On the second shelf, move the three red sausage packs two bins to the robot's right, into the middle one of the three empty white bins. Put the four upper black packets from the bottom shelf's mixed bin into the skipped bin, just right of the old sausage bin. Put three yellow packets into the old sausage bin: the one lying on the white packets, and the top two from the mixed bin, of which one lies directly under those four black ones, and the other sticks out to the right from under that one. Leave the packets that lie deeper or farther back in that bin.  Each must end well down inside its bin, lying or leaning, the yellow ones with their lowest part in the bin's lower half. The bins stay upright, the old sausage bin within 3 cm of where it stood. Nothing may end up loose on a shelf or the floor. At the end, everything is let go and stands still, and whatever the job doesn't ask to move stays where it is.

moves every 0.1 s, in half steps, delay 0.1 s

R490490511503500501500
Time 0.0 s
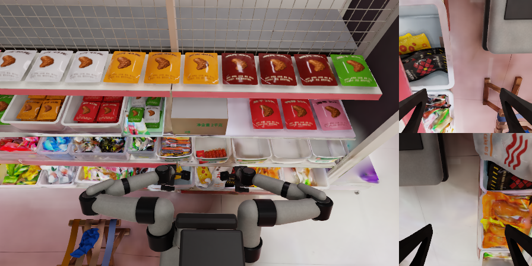C557 R558801366502600500504500600089e609713313 L466800367501600498497498400090e409713316

R476480522507498500500
R459466536512498500487
R446454546516496500487
R432440557522494501480e471486548
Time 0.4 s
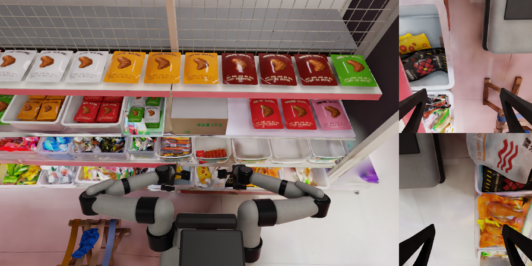C557 R554798370503600504505496600079e608714317 L466800367501600498497498400090e409713316

R426434559524494502487e465482554
R430434566526496501482
R432440562526498501489
R438446556524498502486
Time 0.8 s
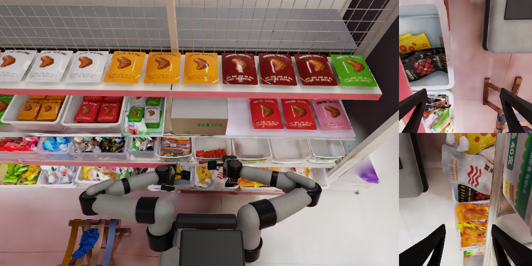C557 R540787381502598519502481598053e602713326 L466800367501600498497498400090e409713316

R444452550520498502492
R458462546517500501490e467488534
R462466542517500501494e470484527
R477476523509498499500
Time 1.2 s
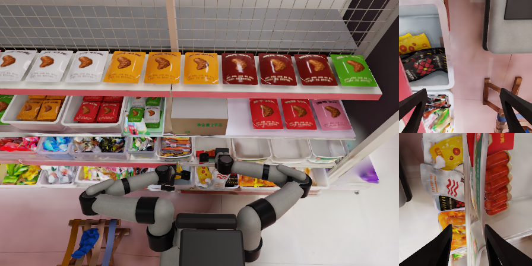C557 R531780390501595531503469595038e596713333 L466800367501600498497498400090e409713316

R489488509
R497494502
hold
hold
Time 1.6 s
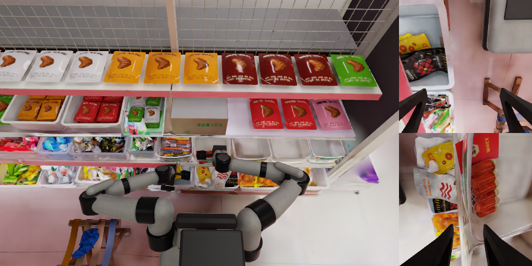C557 R529777392501594534502466594036e594712335 L466800367501600498497498400090e409713316

hold
hold
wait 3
R500512507494498501500
R499522514488496500500
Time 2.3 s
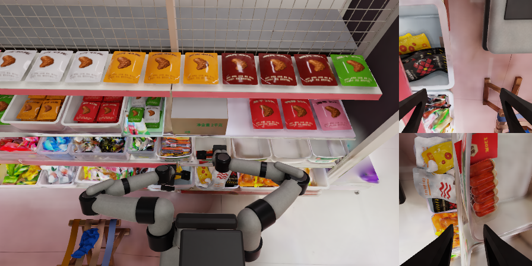C557 R529777393501594534502466594036e594711335 L466800367501600498497498400090e409713316

R499530517484494500500
R493528516484492500500
R495528510488492500495
R496528505490494499495
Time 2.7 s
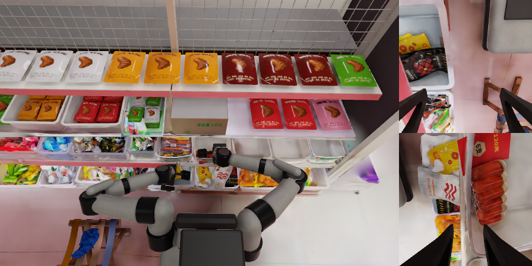C557 R529784395500597523499477597035e592711337 L466800367501600498497498400090e409713316

R495528503491494501500
R496528505491494501500
R497518502494496501500
R497508499
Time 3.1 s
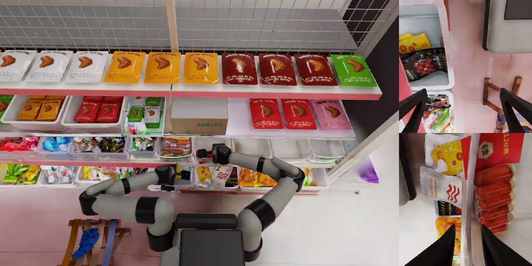C557 R529788396499599516496483599031e591712338 L466800367501600498497498400090e409713316

R496502500500498500494
R497502499500498500494
R497502499500498500489
R498500501500500500489
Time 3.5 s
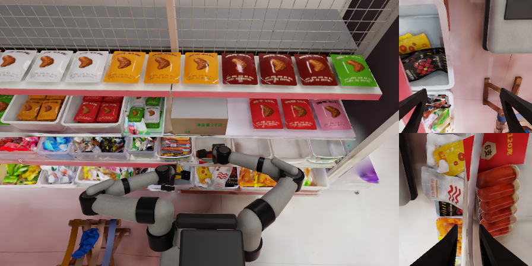C557 R529789396499599516495484599024e591712338 L466800367501600498497498400090e409713316

R498500501500500500489
R498500501502500499492
R500500500502500499493
R499502498500500500495
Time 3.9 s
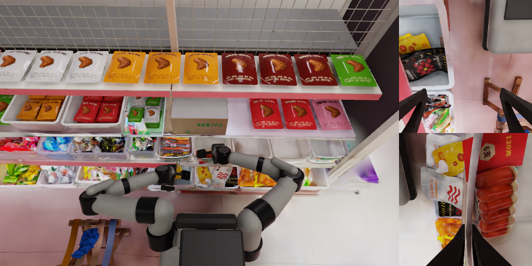C557 R528789396499599516494484599007e590712338 L466800367501600498497498400090e409713316

R499502498500500500495
hold
R500502493
R500502488498500501504
R501502483
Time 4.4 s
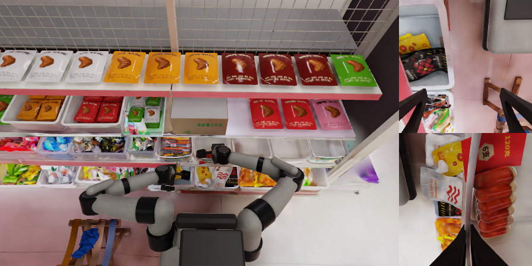C557 R528789396499599516494484599005e591712338 L466800367501600498497498400090e409713316

R500502481
R500502481
R501502483
R500502488
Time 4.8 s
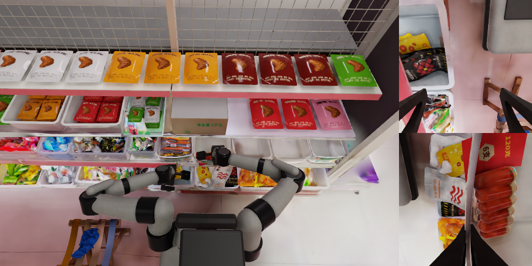C557 R528789394499599516494484598005e591712338 L466800367501600498497498400090e409713316

R501502495
R502502496500500500518
R501502497500500500518
R501500497500500500512
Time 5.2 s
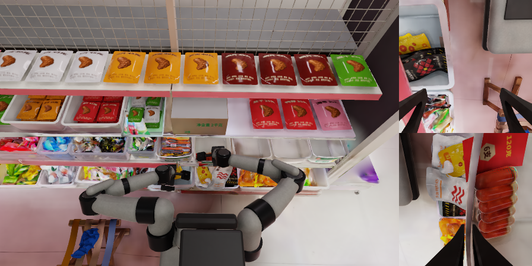C557 R528789393499599516494484599015e592712337 L466800367501600498497498400090e409713316

hold
hold
hold
R501482502507506500507
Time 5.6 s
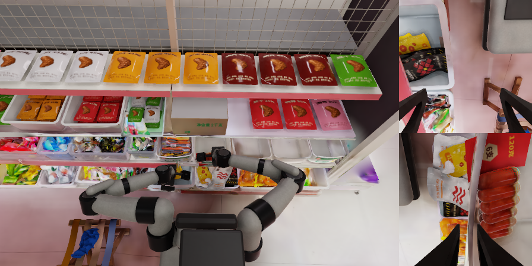C557 R528789392499599516494484599021e592712337 L466800367501600498497498400090e409713316

R501466502514510501507
R499454510523510500514
R500450516529510501511
R500464523529506501514
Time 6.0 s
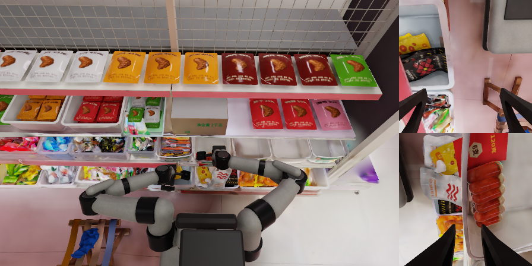C557 R528782393500596528500472596033e593712337 L466800367501600498497498400090e409713316

R500478531526502501510
R497506537513500499506
R491524540502498499500e482504516
R491536540491494501500e476496519
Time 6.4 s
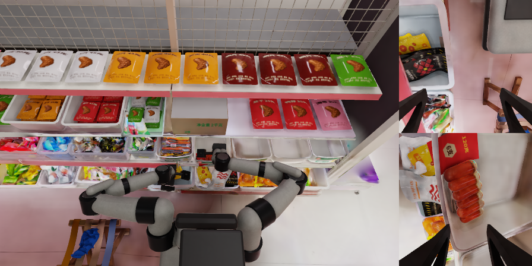C557 R528780399501592540502460592045e593714337 L466800367501600498497498400090e409713316

R493536530484492500500
R494528525481496500524
R494530518478498499524
R493518509486496499513
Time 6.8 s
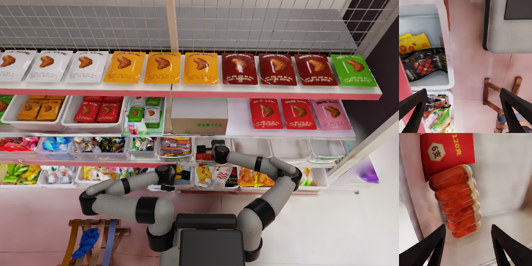C557 R528787405499595530500470595061e589714340 L466800367501600498497498400090e409713316

R495504503
hold
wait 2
R497506499493490500500
R495514499486482499500
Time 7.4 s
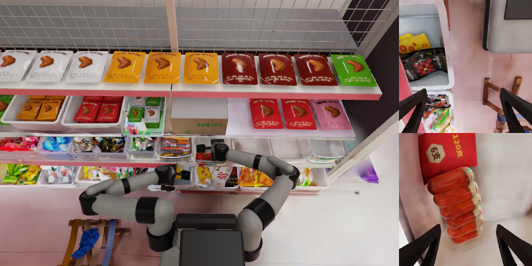C557 R527789405499597525497475597068e587714341 L466800367501600498497498400090e409713316

R503520501486488497500
R505522501489496497500
R500524500489498497500
R501526497489500497500
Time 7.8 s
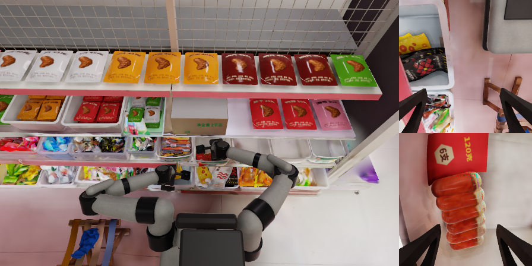C557 R527792406498599517490483598068e586713342 L466800367501600498497498400090e409713316

R501526497487500498500
R499528498486500499500
R500530500488500500500
R501532502491500501500
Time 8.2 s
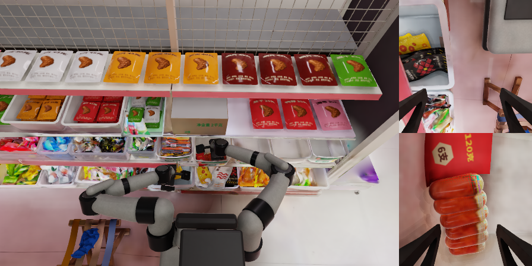C557 R527795406499600510490490599068e583714344 L466800367501600498497498400090e409713316

R501522497493500500500
R500512496
R498506497497500499494
R501506497498500501494
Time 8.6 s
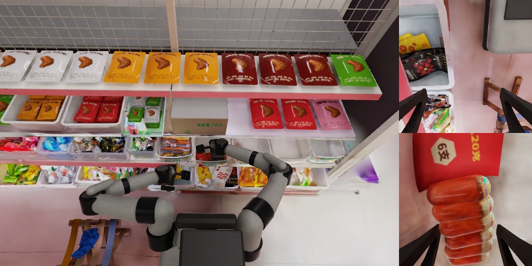C557 R527798407499600507490493599067e582716345 L466800367501600498497498400090e409713316

R501504497500500500488
R502502499500500500488
R501500502500500500488
R501500502500500500488
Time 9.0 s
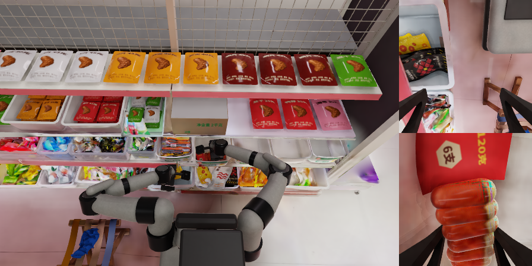C557 R526799406499600506490494599055e582716345 L466800367501600498497498400090e409713316

R501500502500500500488
R501500502500500500488
R501500502500500500494
R497496511508504502494
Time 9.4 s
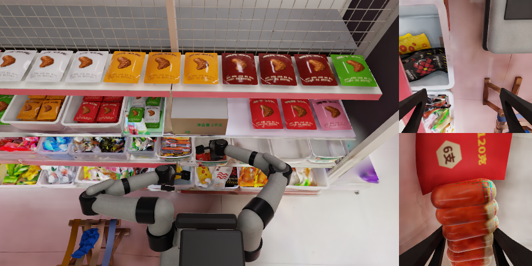C557 R526799406499600506490494599053e582716345 L466800367501600498497498400090e409713316

R495494522515506502494
R493492523523508503504
R491488520527508502500
R489478513530506503500
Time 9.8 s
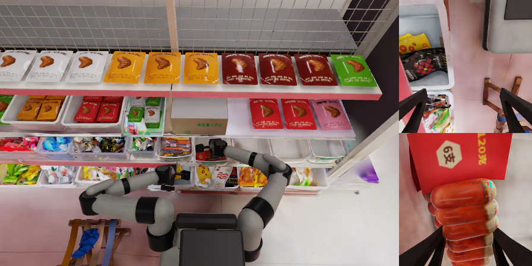C557 R526798409498599517494483598053e583718345 L466800367501600498497498400090e409713316

R491468512532506502500
R496454505536504502500
R499448498539504500500
R505446485537502499500
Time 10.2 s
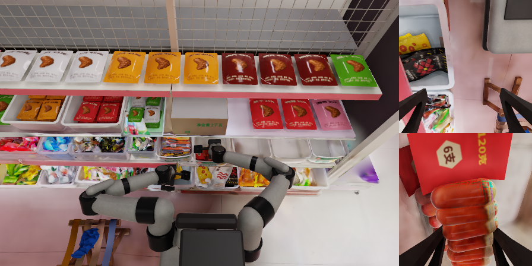C557 R524792411498592539497461592053e586719343 L466800367501600498497498400090e409713316

R510448478534500498500
R525444471530500496500
R537440468525502494500
R557440475519502496500
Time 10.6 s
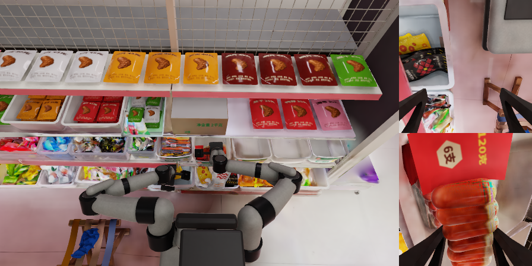C557 R526782405499582558496442581053e592718337 L466800367501600498497498400090e409713316

R570440484516502495500
R599452490514504496500
R614460487511504498500
R635474488506506499500e544426383
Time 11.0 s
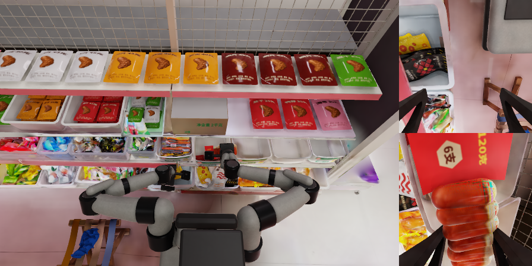C557 R541773401501577564496436577054e602709324 L466800367501600498497498400090e409713316

R643480493507508500500e528426380
R644480499508508502500
R649482504508508502500
R645486501508506502500
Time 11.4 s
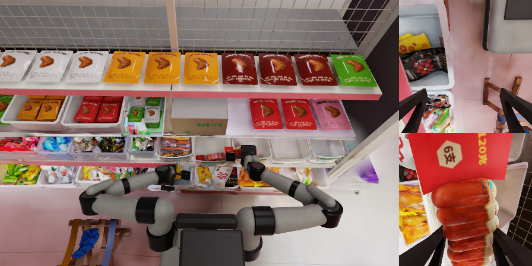C557 R566771399500575566499434575054e608698303 L466800367501600498497498400090e409713316

R644488502510506501500
R636494505510506501500
R627496505508504502500
R607496508507502500500
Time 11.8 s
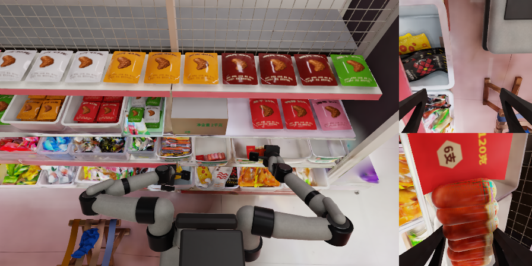C557 R591770399500572569502431572053e609694291 L466800367501600498497498400090e409713316

R597498509507502500500
R573502512
R561504512
R531498509
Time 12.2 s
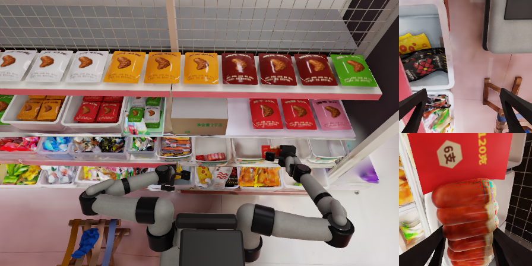C557 R612772400500570571503429570053e609694290 L466800367501600498497498400090e409713316

R509494507
R492492507
R492490507
R492490507
R492492507
R494492506
